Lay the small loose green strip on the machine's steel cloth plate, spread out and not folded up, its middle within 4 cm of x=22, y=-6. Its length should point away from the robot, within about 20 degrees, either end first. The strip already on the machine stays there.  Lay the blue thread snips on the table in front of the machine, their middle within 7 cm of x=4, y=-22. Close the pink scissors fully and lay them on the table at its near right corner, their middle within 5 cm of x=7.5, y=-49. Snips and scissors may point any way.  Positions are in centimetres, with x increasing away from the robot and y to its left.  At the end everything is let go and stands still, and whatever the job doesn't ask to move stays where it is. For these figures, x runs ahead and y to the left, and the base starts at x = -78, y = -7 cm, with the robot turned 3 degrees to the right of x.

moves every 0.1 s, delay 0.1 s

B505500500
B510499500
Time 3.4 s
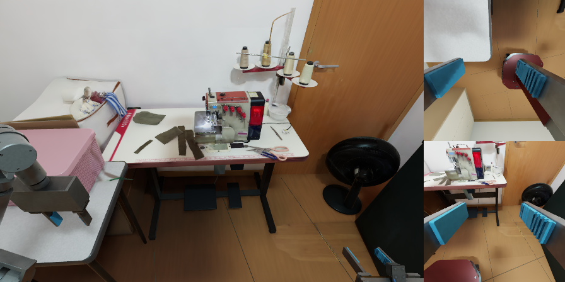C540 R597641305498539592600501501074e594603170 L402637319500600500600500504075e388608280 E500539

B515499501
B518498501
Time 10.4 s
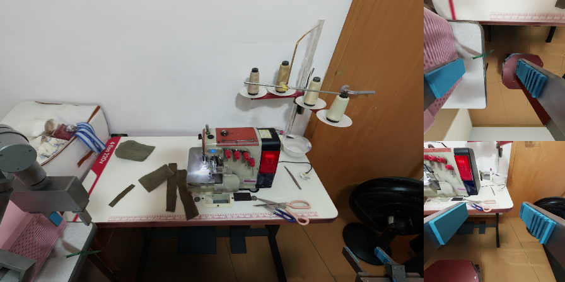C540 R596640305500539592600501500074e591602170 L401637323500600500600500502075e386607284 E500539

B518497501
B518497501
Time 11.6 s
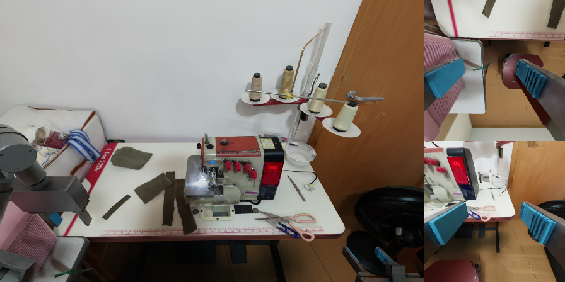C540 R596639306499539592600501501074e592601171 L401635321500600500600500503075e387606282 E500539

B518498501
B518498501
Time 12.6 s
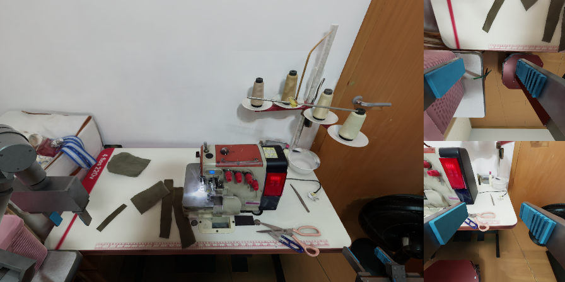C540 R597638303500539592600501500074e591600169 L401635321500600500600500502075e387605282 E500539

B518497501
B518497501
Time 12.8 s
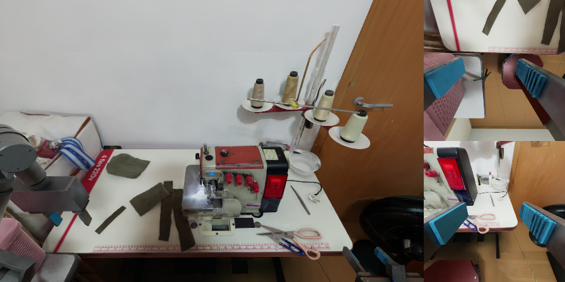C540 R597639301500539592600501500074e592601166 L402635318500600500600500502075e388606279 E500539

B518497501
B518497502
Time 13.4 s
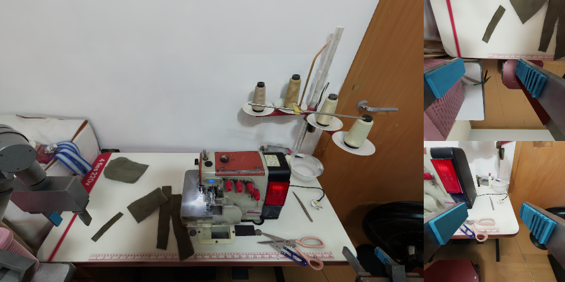C540 R596641307500539592600501500074e591603172 L401637325500600500600500502075e386608285 E500539

B518498501
B513498501
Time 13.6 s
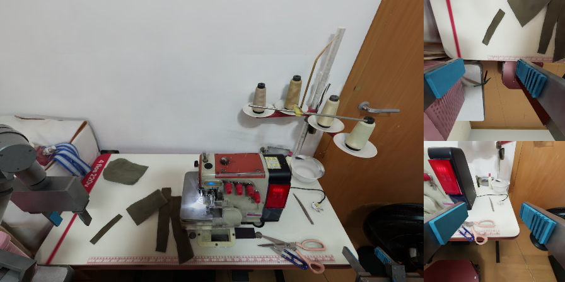C540 R595637302500539592600501499074e589599167 L400633320500600500600500501075e385604281 E500539

B508498501
hold
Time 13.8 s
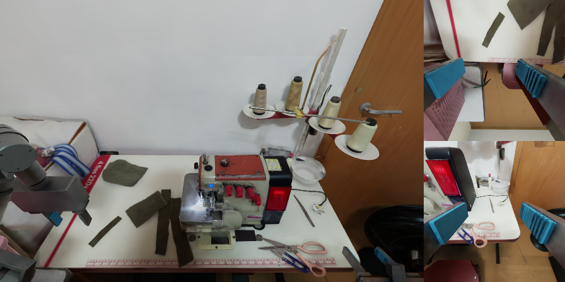C540 R598640306500539592600501500074e593602171 L403636324500600500600500502075e388607284 E500539

hold
hold
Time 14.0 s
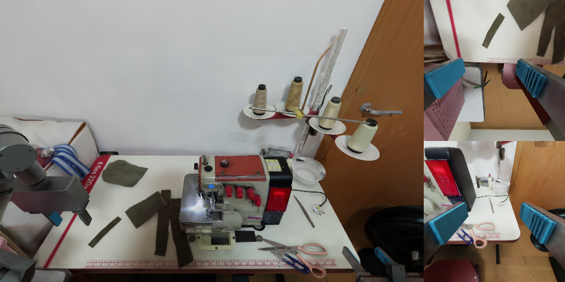C540 R598640306500539592600501500074e593602171 L403636323500600500600500502075e388607284 E500539

hold
E500604
E500604
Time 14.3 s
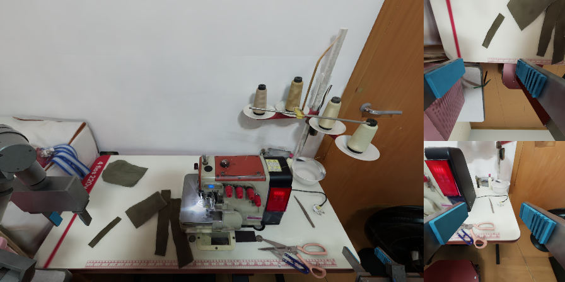C540 R598640306500539592600501500074e593602171 L403636323500600500600500502075e388607284 E500539

E500562
E500515
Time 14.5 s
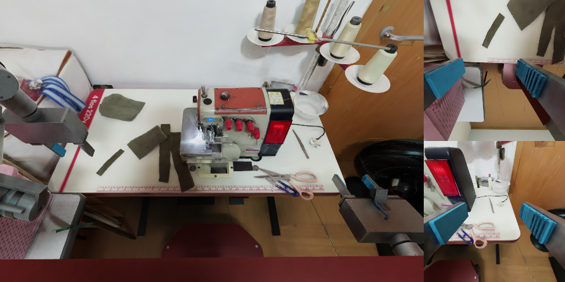C558 R594639301501539592600501498074e587601167 L399635321500600500600500501075e384606282 E500558

hold
hold
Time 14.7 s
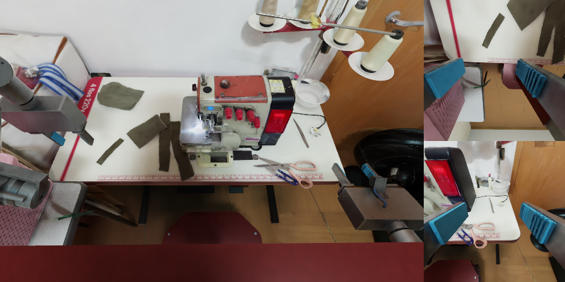C561 R594637301501539592600501498074e587600166 L399634321500600500600500501075e384604282 E500560

L495528505500511500468
L490554510500522500468
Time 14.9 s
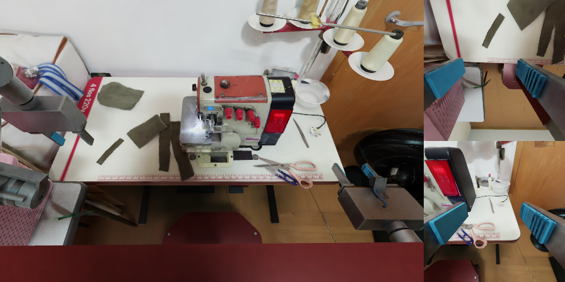C561 R594637301501539592600501498074e587600166 L399634321500600500600500501075e384604282 E500560

L487564510499524501487
L487564511499524501500
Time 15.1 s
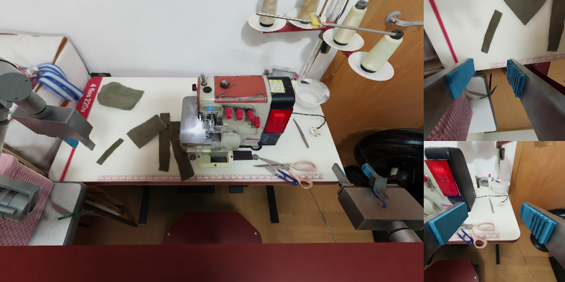C561 R594637301501539592600501498074e587600166 L398645324501600501599499484046e379607277 E500560

L487564511500524500500
L488564510500524500500
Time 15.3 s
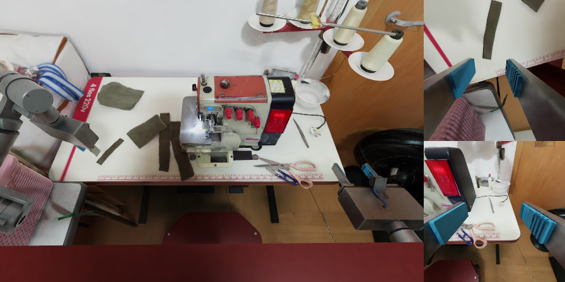C561 R594637301501539592600501498074e587600166 L395662327501600500592500461044e374609272 E500560

L492548506500513500500
L495532503
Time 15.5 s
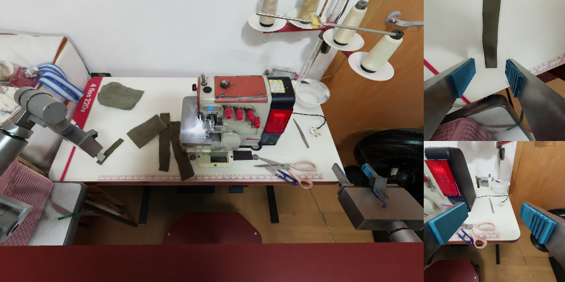C561 R594637301501539592600501498074e587600166 L393672329501600500586499449044e373609270 E500560

L498515502
L500504500
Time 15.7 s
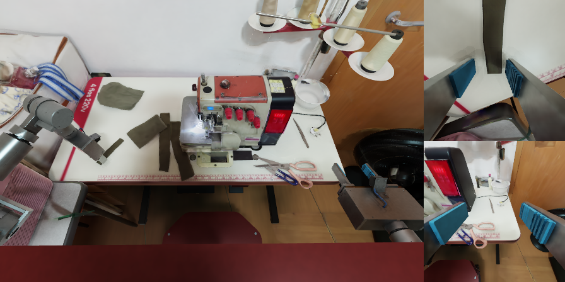C561 R594637301501539592600501498074e587600166 L391679330500600500585500447043e373610269 E500560

hold
hold
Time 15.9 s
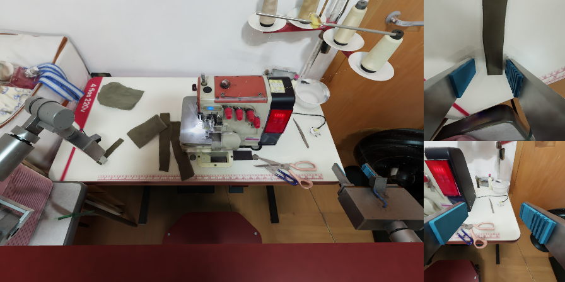C561 R594637301501539592600501498074e587600166 L391680330501600500585500447043e373610269 E500560

hold
L501500501
L501501501
L502501501
L502501501500499501500
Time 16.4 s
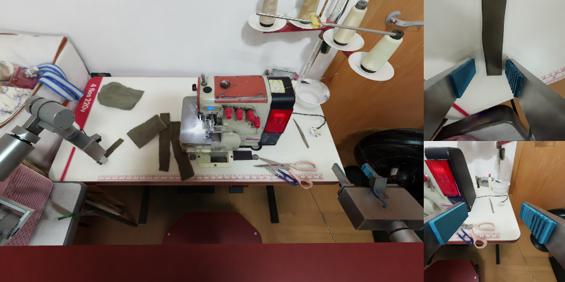C561 R594637301501539592600501498074e587600166 L392680330501600500585500447043e373610269 E500560

L502501501
L502501501
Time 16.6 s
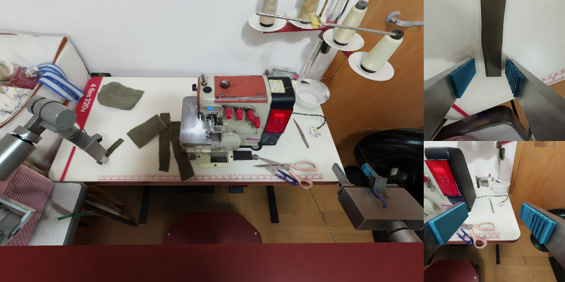C561 R594637301501539592600501498074e587600166 L392680330500600500585500447043e374611269 E500560

L502501501
L502501501
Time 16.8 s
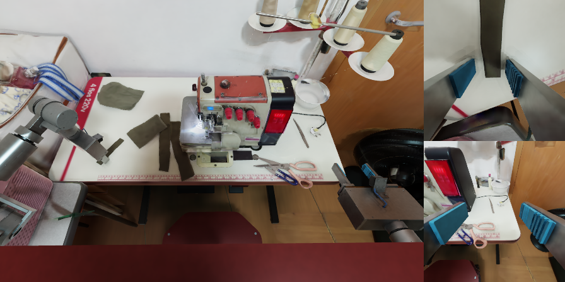C561 R594637301501539592600501498074e587600166 L393681330500600500585500447043e374611269 E500560

L502501501
L503501501499499500500
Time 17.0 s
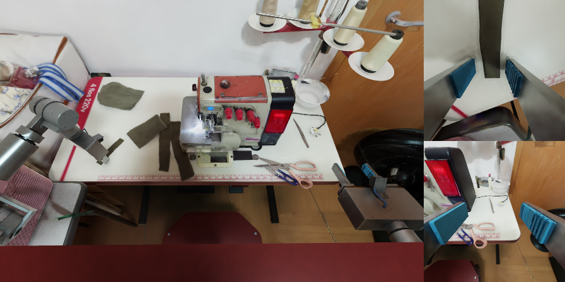C561 R594637301501539592600501498074e587600166 L393681330500600500585500447043e375611270 E500560

L502501501
L501502501
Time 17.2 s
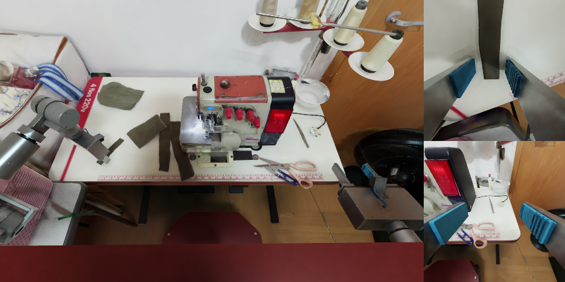C561 R594637301501539592600501498074e587600166 L393681330500600499585500448043e375611270 E500560

L500502500
L500502500
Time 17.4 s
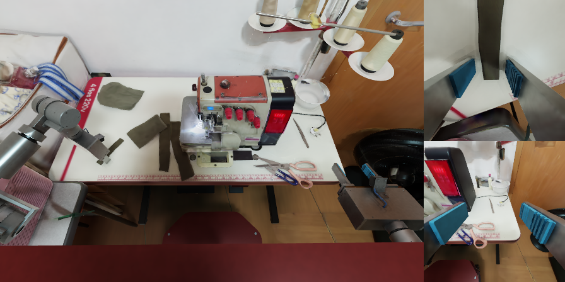C561 R594637301501539592600501498074e587600166 L393681330500600499586500448043e375611270 E500560

hold
L500502500
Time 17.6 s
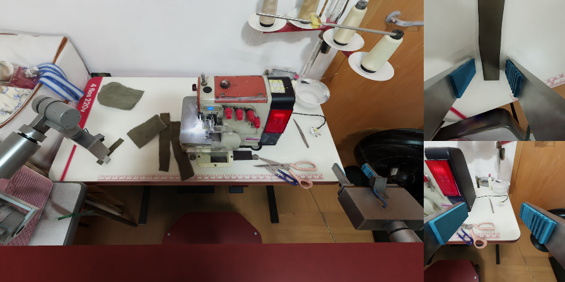C561 R594637301501539592600501498074e587600166 L393681331500600499586500448043e375611270 E500560

L500503500
L501502500
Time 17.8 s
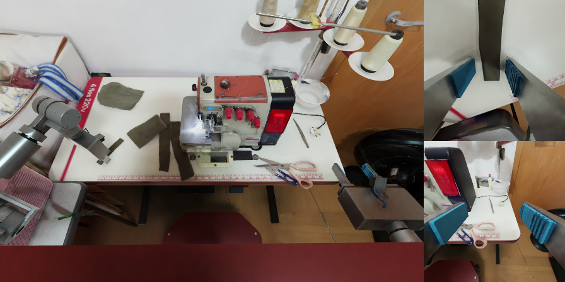C561 R594637301501539592600501498074e587600166 L393682331500600499586500448043e375611270 E500560

L501502500
L500503500
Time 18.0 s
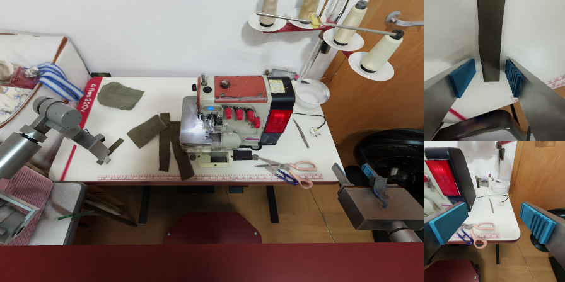C561 R594637301501539592600501498074e587600166 L393682331500600499586500448043e376611270 E500560

L500500500
L500500500
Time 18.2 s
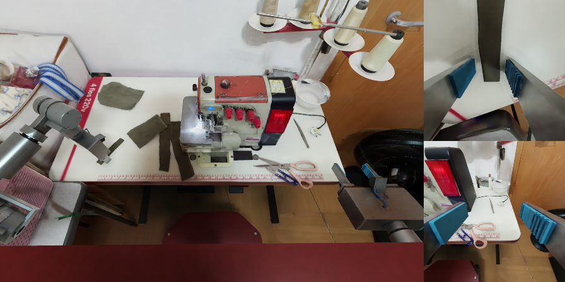C561 R594637301501539592600501499074e587600166 L394682331500600500585500448043e376611270 E500560

L500500499
L500499499
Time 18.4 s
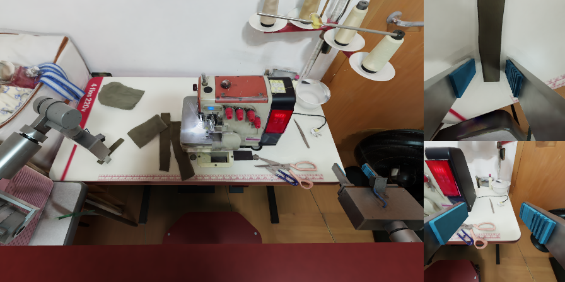C561 R594637301501539592600501498074e587600166 L394682331500600500585500448043e376611270 E500560

hold
L500500500500500500460
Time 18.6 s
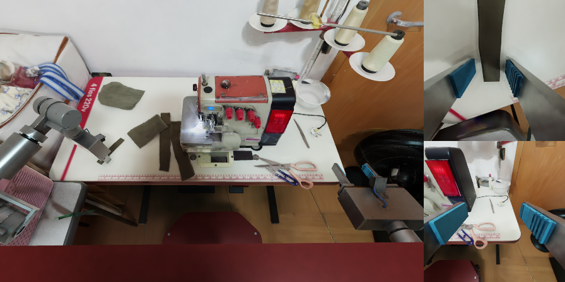C561 R594637301501539592600501498074e587600166 L394682331500600500585500448043e376611270 E500560

L500500500500500500460
L500500501500500500474
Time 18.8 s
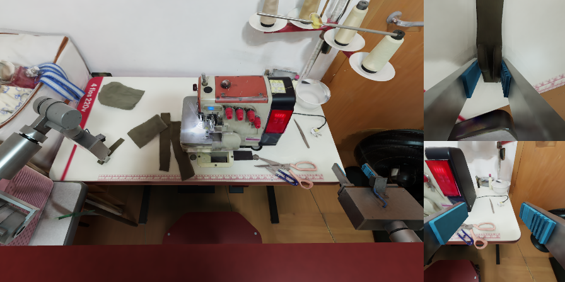C561 R594637301501539592600501498074e587600166 L394682331500600500585500448027e376611270 E500560

L500500500500500500474
L500500500500500500474
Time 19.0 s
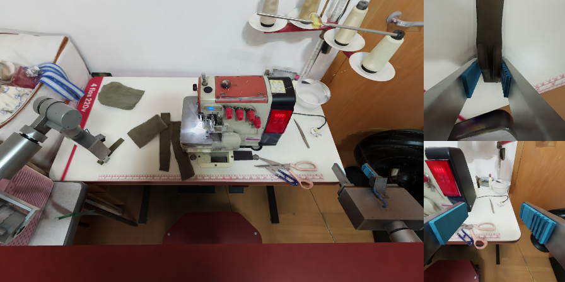C561 R594637301501539592600501498074e587600166 L394682331500600500585500448027e376611270 E500560

L501493500
L500486500
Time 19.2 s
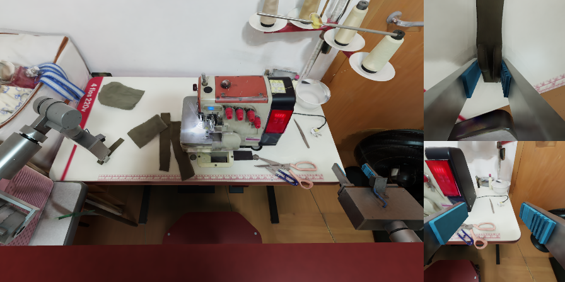C561 R594637301501539592600501498074e587600166 L394682331500600500585500448027e376611270 E500560

L503473502
L506462502
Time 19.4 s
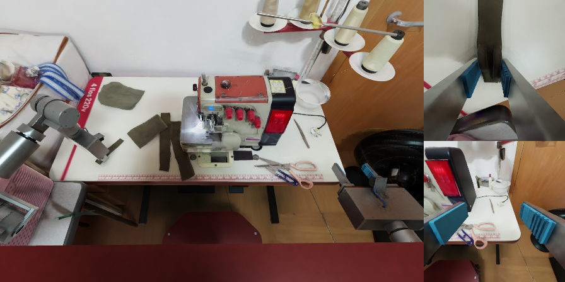C561 R594637301501539592600501498074e587600166 L394678330499600499585500448027e375610271 E500560

L515455506
L523453509
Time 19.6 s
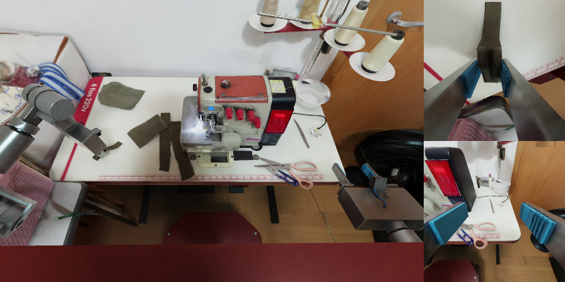C561 R594637301501539592600501498074e587600166 L395670331499600499586500448027e376608274 E500560

L515472507
L504493503
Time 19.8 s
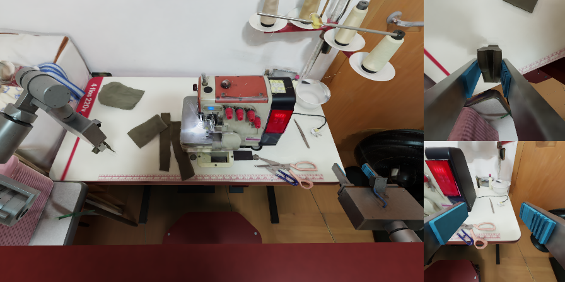C561 R594637301501539592600501498074e587600166 L400661333500600499586500448027e378606278 E500560

hold
hold
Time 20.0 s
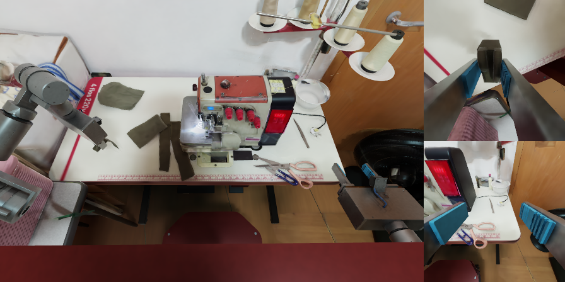C561 R594637301501539592600501498074e587600166 L401660333500600500586500448027e378605278 E500560

hold
hold
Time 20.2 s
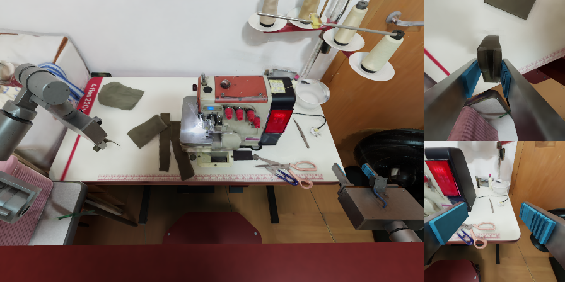C561 R594637301501539592600501498074e587600166 L401660333500600500586500448027e378605278 E500560

hold
hold
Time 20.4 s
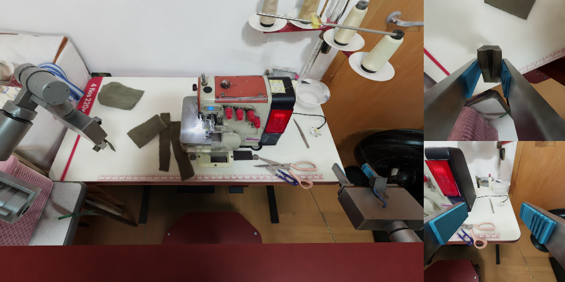C561 R594637301501539592600501498074e587600166 L401660333500600500586500448027e378605278 E500560

hold
hold
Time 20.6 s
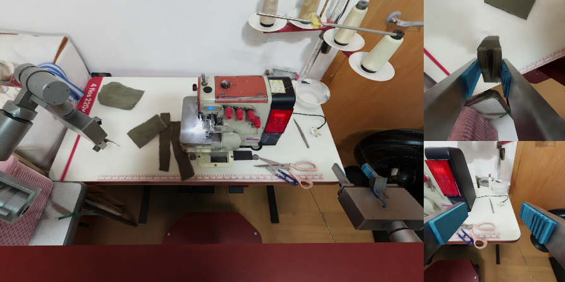C561 R594637301501539592600501498074e587600166 L401660333500600500586500448027e378605278 E500560

hold
hold
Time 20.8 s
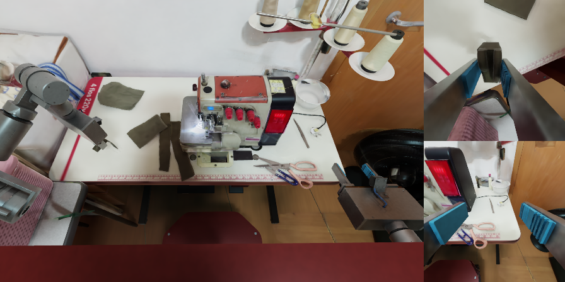C561 R594637301501539592600501498074e587600166 L401660333500600500586500448027e378605278 E500560

L520488512500495495490
L541477523501489490490
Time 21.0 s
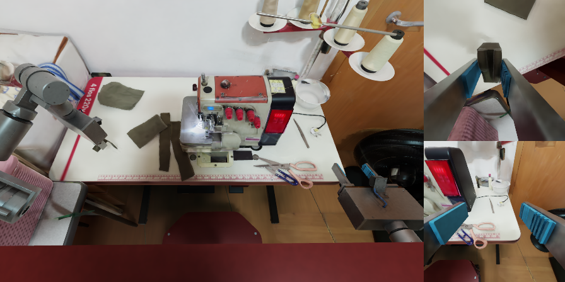C561 R594637301501539592600501499074e587600166 L402659334501600499586499450027e379605279 E500560

L550472529502488487490
L549473528501488487490
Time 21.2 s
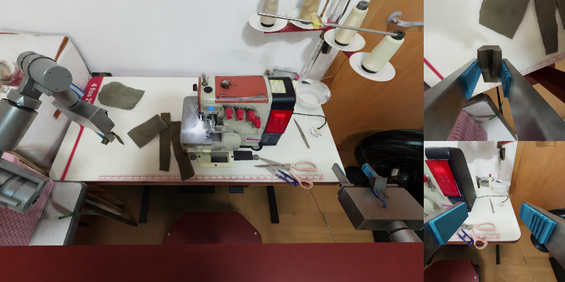C561 R594637301501539592600501498074e587600166 L411654339509600500590492457027e384603284 E500560

L549473529501487487490
L549475529501487487490
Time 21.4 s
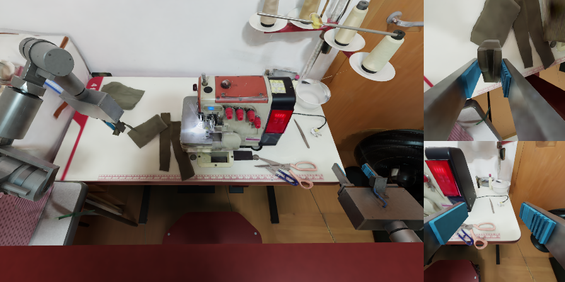C561 R594637301501539592600501498074e587600166 L421649345518598502593484466027e390600288 E500560

L550477529501488487490
L551479529501488488490
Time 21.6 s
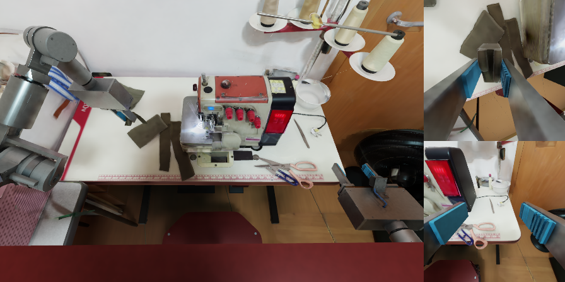C561 R594637301501539592600501498074e587600166 L432644351527596505593475475027e396597291 E500560

L552483530501488489490
L553486530501489489490
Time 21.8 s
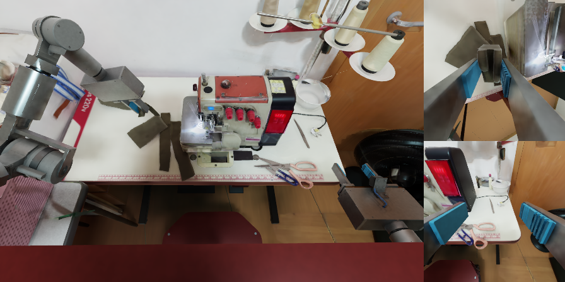C561 R594637301501539592600501498074e587600166 L443640357535593508593467483027e402593294 E500560

L553488530501489489490
L553489530501489489490
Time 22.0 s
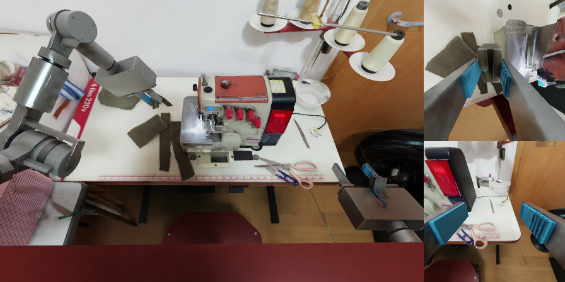C561 R594637301501539592600501498074e587600166 L454638363542590512591459491027e408590296 E500560

L544503515501493492490
L535516501501496495490
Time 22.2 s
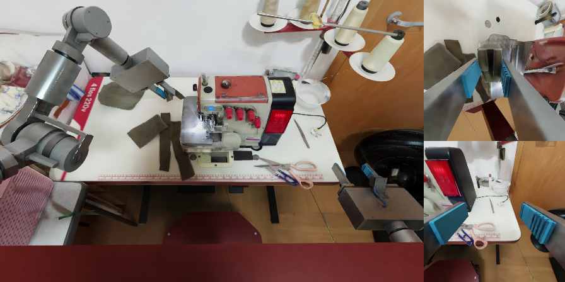C561 R594637301501539592600501498074e587600166 L465636369547587516588452497027e413588297 E500560

L523522484
L515521472e493532483
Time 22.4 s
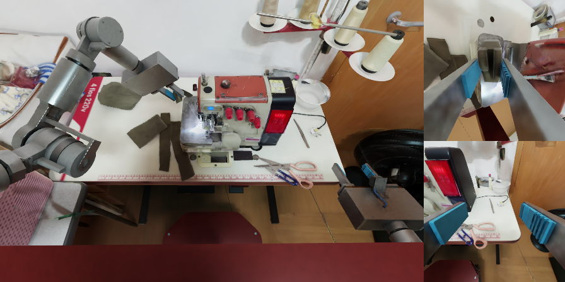C561 R594637301501539592600501498074e587600166 L471640368549585518586450499027e416591295 E500560

L510520469e488531483
L508519469
